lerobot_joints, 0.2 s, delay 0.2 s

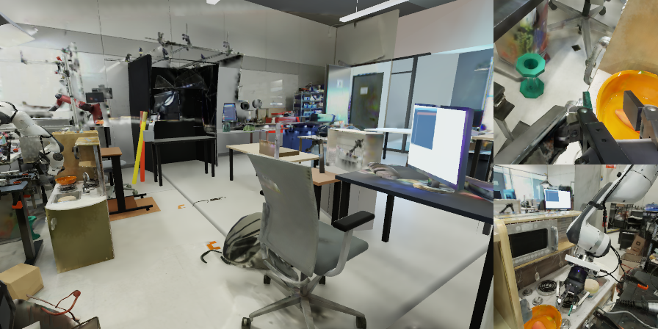R joints -31 54 30 -117 34 134 21, 461 175 124, -26 78 -57, 88 43 19, 36. Camera 920 -2489 691, 47 86 -22, 88 -48 0
{"j1.pos": -30.9, "j2.pos": 54.3, "j3.pos": 30.4, "j4.pos": -116.9, "j5.pos": 34.4, "j6.pos": 134.3, "j7.pos": 20.7, "grip.pos": 41}

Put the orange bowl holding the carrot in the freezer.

{"j1.pos": -30.4, "j2.pos": 55.9, "j3.pos": 29.8, "j4.pos": -115.6, "j5.pos": 34.5, "j6.pos": 134.2, "j7.pos": 19.4, "grip.pos": 41}
